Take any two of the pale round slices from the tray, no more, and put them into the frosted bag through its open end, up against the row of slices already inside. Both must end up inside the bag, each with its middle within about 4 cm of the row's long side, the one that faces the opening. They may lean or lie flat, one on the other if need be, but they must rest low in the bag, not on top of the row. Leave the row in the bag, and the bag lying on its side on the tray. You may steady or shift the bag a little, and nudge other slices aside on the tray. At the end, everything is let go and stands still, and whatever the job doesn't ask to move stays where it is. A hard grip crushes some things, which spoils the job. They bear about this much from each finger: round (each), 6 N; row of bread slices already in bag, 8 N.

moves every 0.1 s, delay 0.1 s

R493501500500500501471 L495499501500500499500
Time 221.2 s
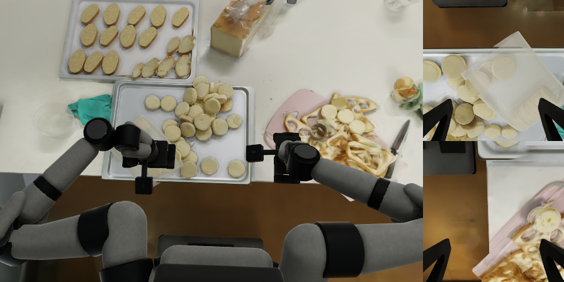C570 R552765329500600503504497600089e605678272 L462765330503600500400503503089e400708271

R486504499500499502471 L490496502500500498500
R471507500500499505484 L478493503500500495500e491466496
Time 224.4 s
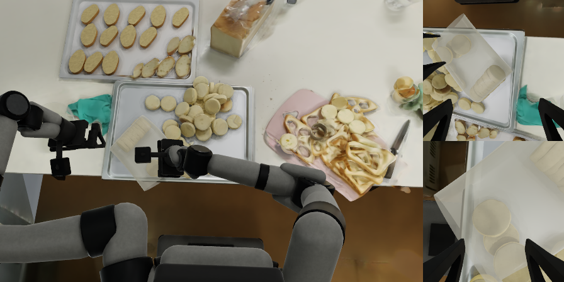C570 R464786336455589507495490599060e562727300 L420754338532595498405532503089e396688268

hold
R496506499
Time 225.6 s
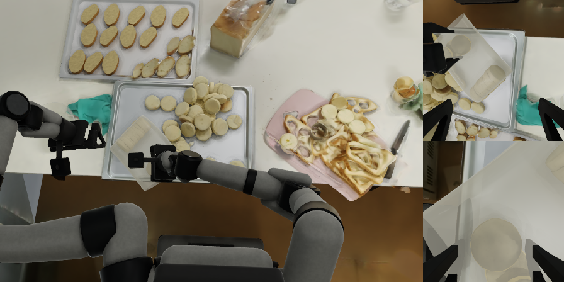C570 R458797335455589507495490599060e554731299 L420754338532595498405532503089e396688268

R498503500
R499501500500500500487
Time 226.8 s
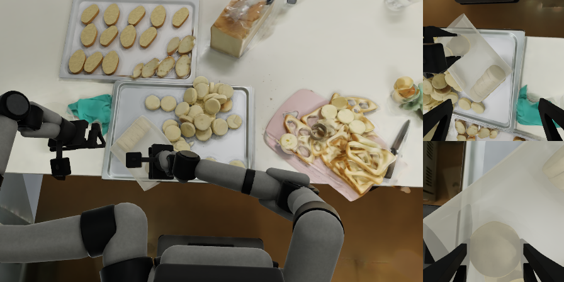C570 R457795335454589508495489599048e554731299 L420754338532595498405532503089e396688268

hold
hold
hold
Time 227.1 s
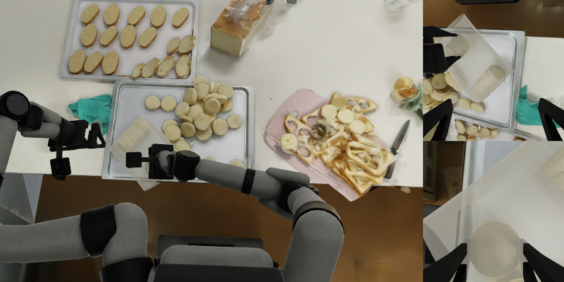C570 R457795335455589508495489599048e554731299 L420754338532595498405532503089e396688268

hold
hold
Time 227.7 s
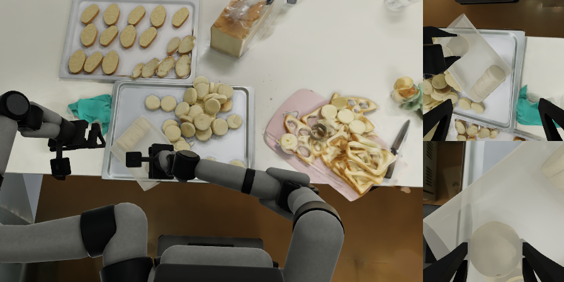C570 R456794335454588509498489599048e554732298 L420754338532595498405532503089e396688268

R497502501500516506500
R496503500499518507500
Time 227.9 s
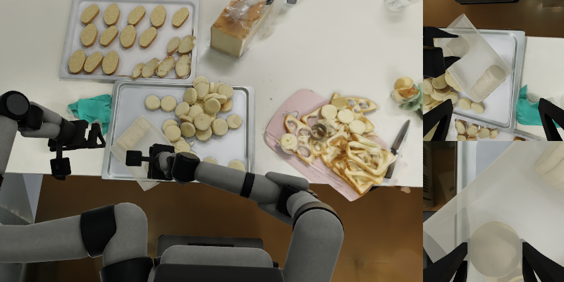C570 R456794336452587515510488599048e553737294 L420754338532595498405532503089e396688268

R496504499499518506500
R497505499499518506500
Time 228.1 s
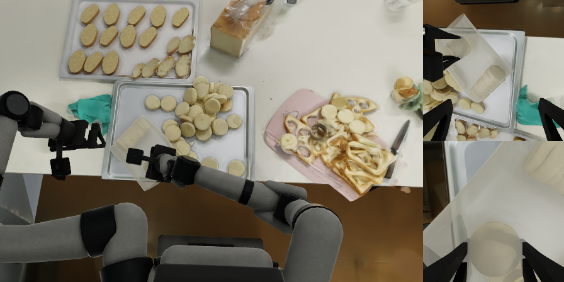C570 R456795337452585521522489597048e552742290 L420754338532595498405532503089e396688268

R494501499499517507500
R495501500499518507500
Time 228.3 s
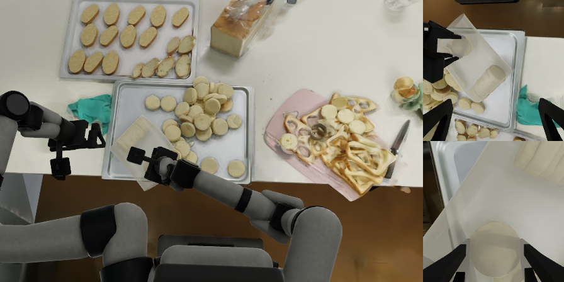C570 R455795336450583526534491594048e549746284 L420754338532595498405532503089e396688268

R496502501500518506500
R496503500500518506500
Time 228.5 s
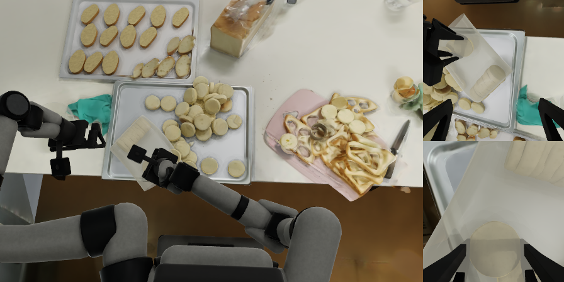C570 R454796337450580533546492589048e546750278 L420754338532595498405532503089e396688268

R496503500500518507500
R496501501500517506500
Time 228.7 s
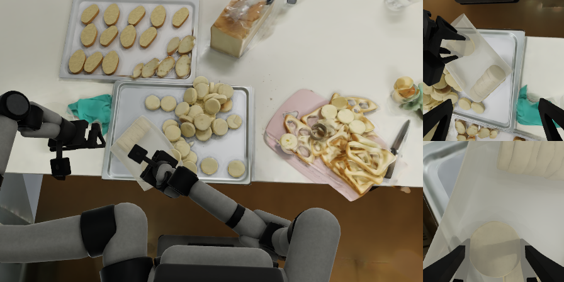C570 R454796337451578539556494582048e543753272 L420754338532595498405532503089e396688268

R496501500500516506500
R496501503500511504500
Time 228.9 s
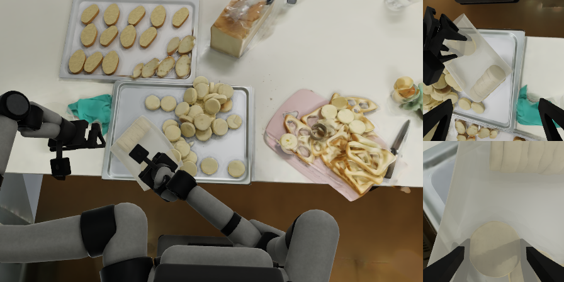C570 R453796337453577544565496576048e539756267 L420754338532595498405532503089e396688268

R498502502500505502500e491502491 Le500501500
R498503504e494501496
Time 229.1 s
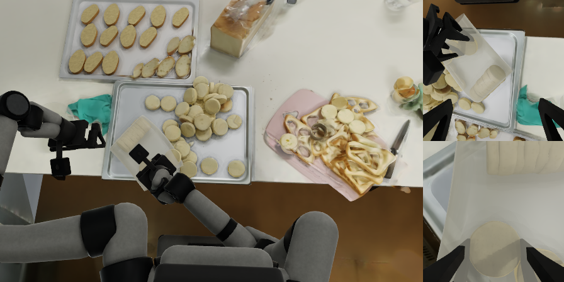C570 R452796337453576545567498574048e537756265 L420754338532595498405532503089e396688268

R499503504500502500500
R496505501
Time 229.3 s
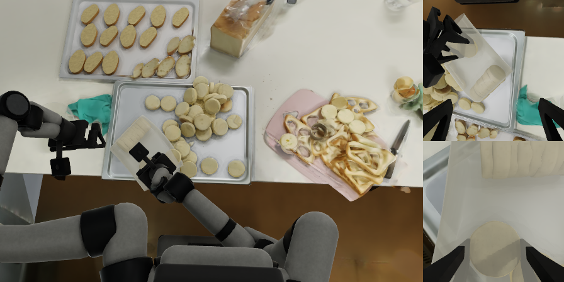C570 R452797338454576546568497573048e536756265 L420754338532595498405532503089e396688268

R498504501e499499503 Le500500500
R498505502
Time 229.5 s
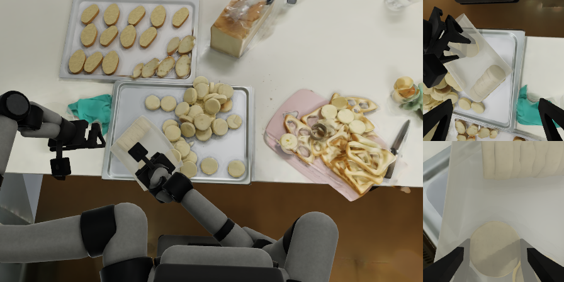C570 R451797338453576545568498573048e536756265 L420754338532595499405532503089e396688268

R500503503
R501502503e500500501 Le500501500
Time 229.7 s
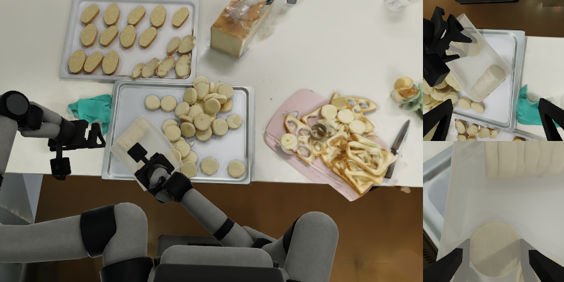C570 R451798337453576545568498573048e536756265 L420753338532595499405532503089e396688268

R501501504
R500502504
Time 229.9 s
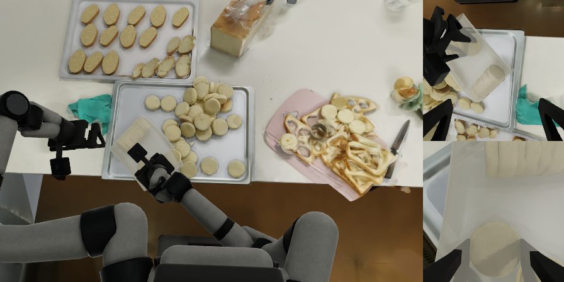C570 R451798338454576545568498573048e536756265 L420754338532595499405532503089e396688268

R500502504501501500513
R501502503501501500513
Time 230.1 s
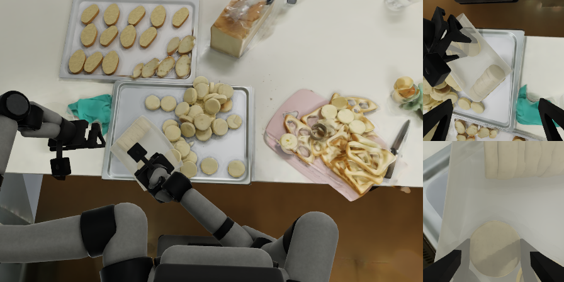C570 R451798338453576545568498573053e536756266 L420754338532595499405532503089e396688268

R501501503501501500507
R502501502
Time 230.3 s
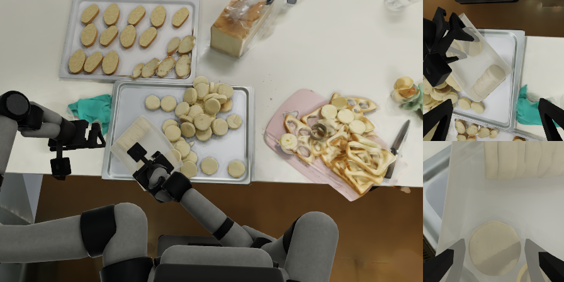C570 R450798338453576546568498573060e536756266 L420754338532595499405532503089e396688268

R502502502
R501501501
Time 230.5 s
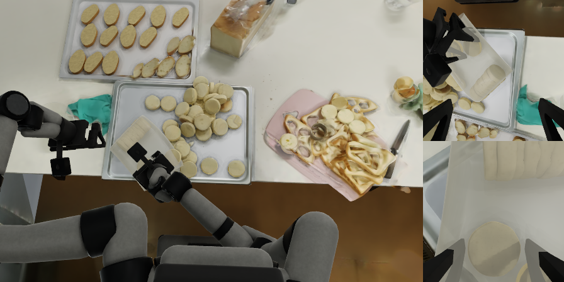C570 R451798339453575546569498573060e536756266 L421754338532595499405532503089e396688268

hold
hold
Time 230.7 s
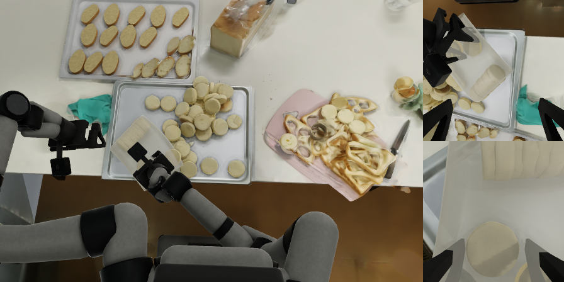C570 R451799339454575546569498573060e536756266 L421754338532595499405532503089e396688268

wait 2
R503495498
R505489496
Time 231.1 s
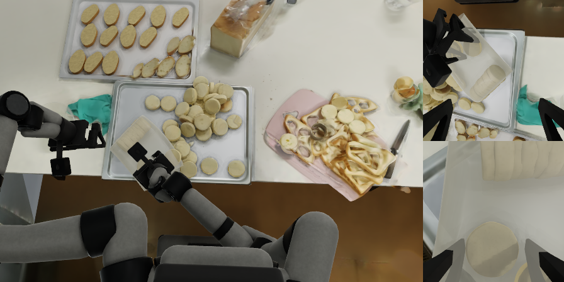C570 R451798339454575547569497572060e536756265 L421754338532595499405532503089e396688268

R509485496501497499500
R511488494501494498500
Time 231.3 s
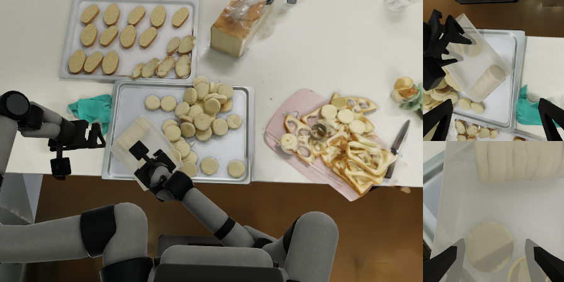C570 R453795339454575548569497572060e538756266 L421754338532595499405532503089e396688268

R516491497502488497500e525497510
R519492501503484496500e533493518
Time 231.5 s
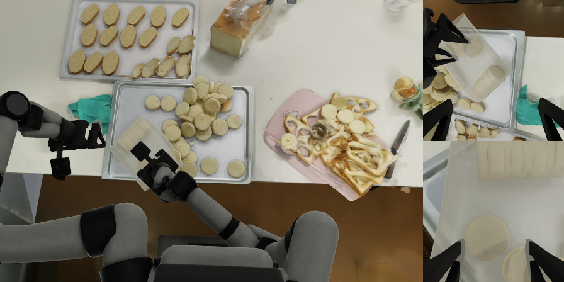C570 R455793338451575545564495577060e542755267 L421754338532595499405532503089e396688268

R523492503504483495500
R524492503505482494500
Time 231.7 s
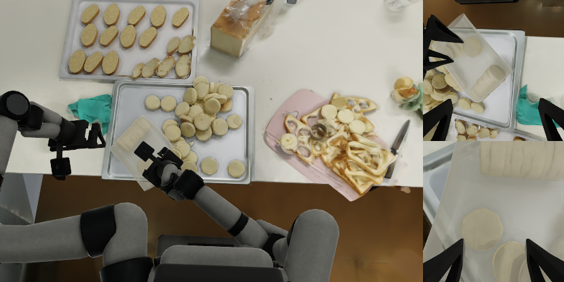C570 R460791339449575542554491583060e549753271 L421754338532595499405532503089e396688268

R524492502505482494500
R523492502504481495500
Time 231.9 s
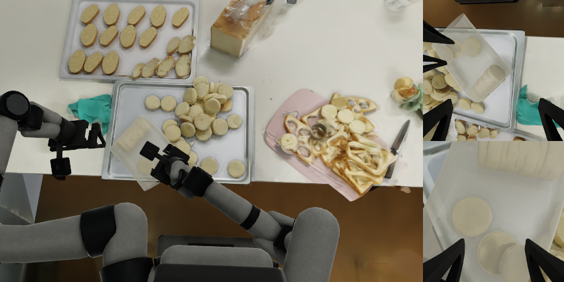C570 R465790339448576538543485589060e558749276 L421754338532595499405532503089e396688268

R524492502504482495500
R525492503505482495500
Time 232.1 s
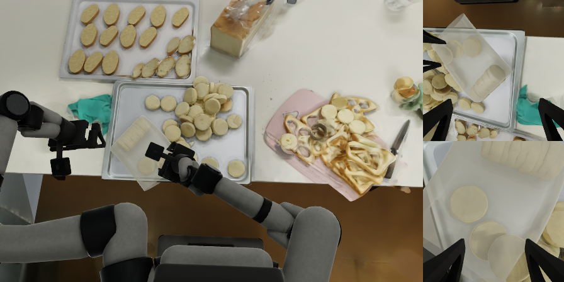C570 R469788340446577534532482593060e565744281 L421754338532595499405532503089e396688268

R523492501504482495500
R523493502503483495500
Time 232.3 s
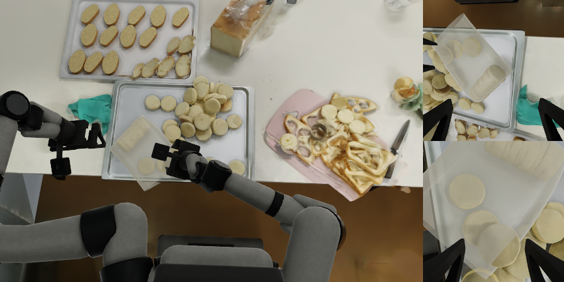C570 R474786341444577529519478596060e572738284 L421754338532595499405532503089e396688268

R518494502503487496500
R513496500502490496500
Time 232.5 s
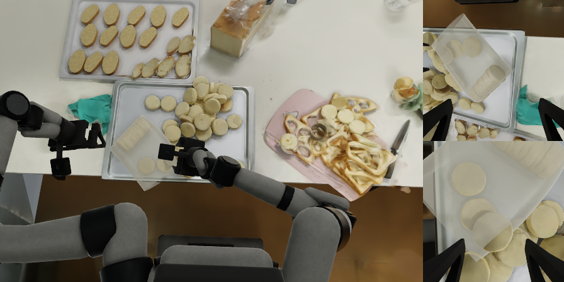C570 R478784342444578526510475596060e577733286 L421754338532595499405532503089e396688268

R504502497501494498500
R498505499500496499500
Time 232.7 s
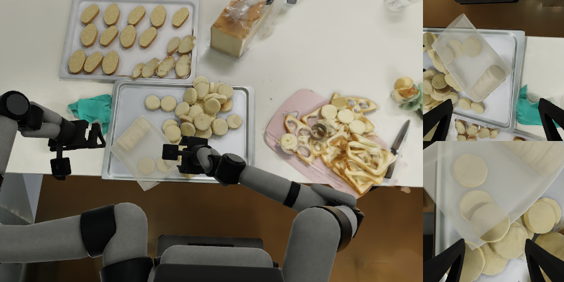C570 R479784342443579524505474596060e578731287 L421754338532595499405532503089e396688268

R497507499
R496506498
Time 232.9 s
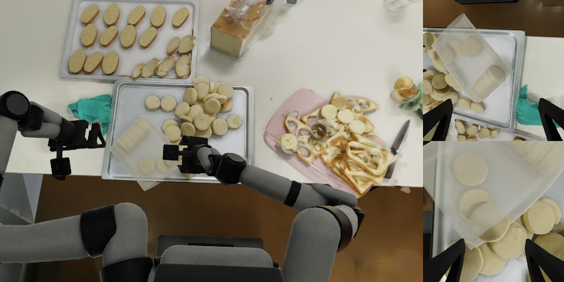C570 R479786342444579524505474597060e578731287 L421754338532595499405532503089e396688268

R494503497
R495503497
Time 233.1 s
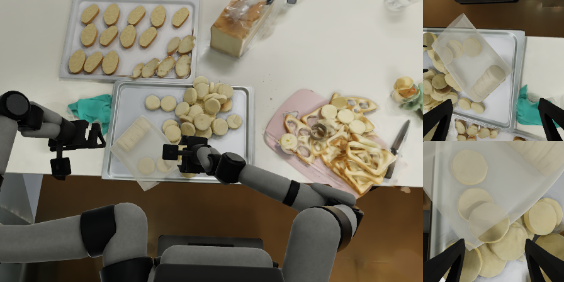C570 R478786343444579524505474596060e578731288 L421754338532595499405532503089e396688268

R497503496
R498502496
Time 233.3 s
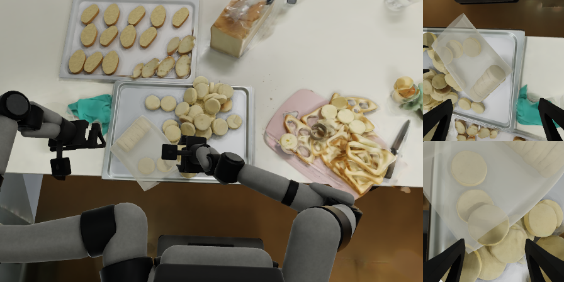C570 R478787343444579524504474596060e577731288 L421754338532595499405532503089e396688268

R499501496
R499501496
R499501496
R499501497
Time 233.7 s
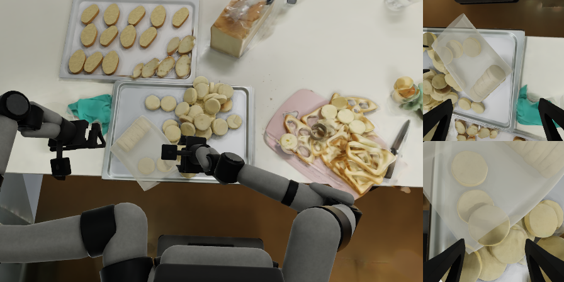C570 R478787342444579523504474597060e577731288 L421754338532595499405532503089e396688268

hold
hold
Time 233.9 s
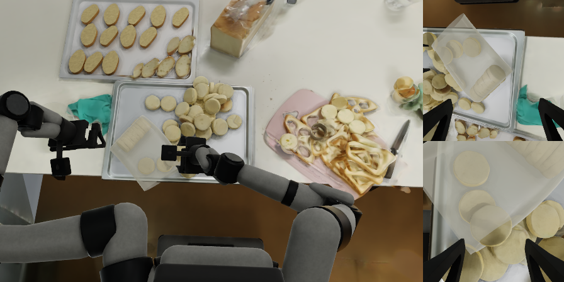C570 R477787342444580523504475597060e577731288 L421754338532595499405532503089e396688268

hold
R497505500
R494509500
R491514499
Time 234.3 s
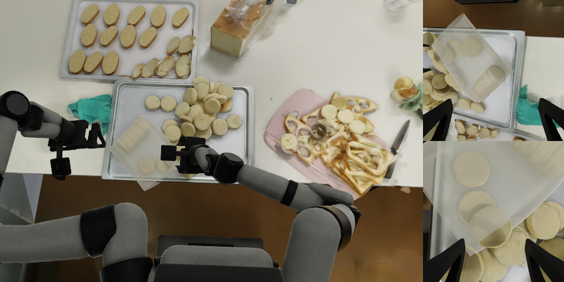C570 R477788343444580523503474597060e576732288 L421754338532595499405532503089e396688268

R490515499
R493509500
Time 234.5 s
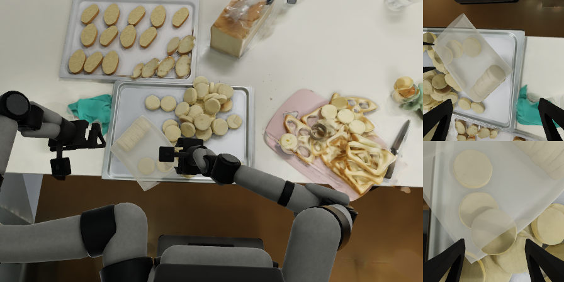C570 R475792342444580522503475597060e574733288 L421754338532595499405532503089e396688268

R495505502
R495505504
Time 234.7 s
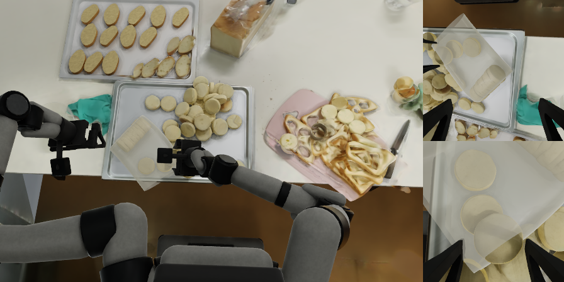C570 R474792342444580522502475597060e573734288 L421754338532595499405532503089e396688268

R496506503
R497505502
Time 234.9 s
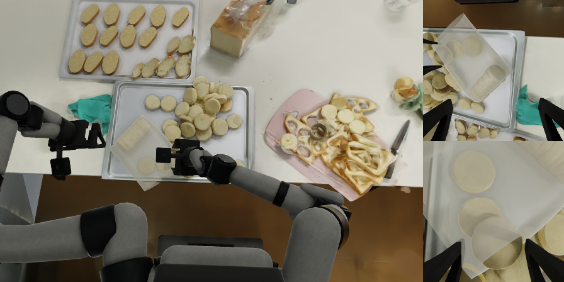C570 R473794342444580522502476597060e572735288 L421754338532595499405532503089e396688268

R498504503
R498503503
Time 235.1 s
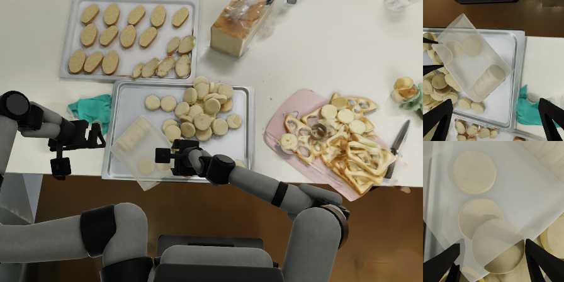C570 R472795342444580521502476597060e571735288 L421754338532595499405532503089e396688268

R499501502501501501487
R500500502501501501487
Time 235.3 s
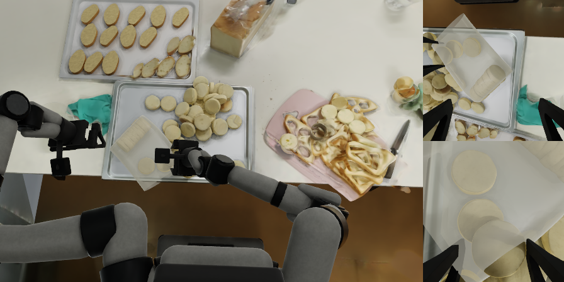C570 R472795342443580521502475597054e571735288 L421754338532595499405532503089e396688268

R501500502501501500494
R501500503
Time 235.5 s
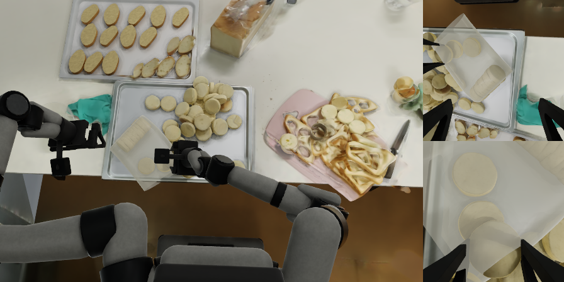C570 R472795342443579521502475597048e571736288 L421754338532595499405532503089e396688268

R501500503
R501500502
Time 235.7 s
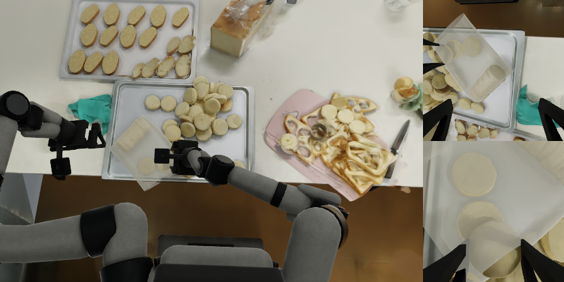C570 R472795343443579522503475597049e571736288 L421754338532595499405532503089e396688268

R501494501
R500488499
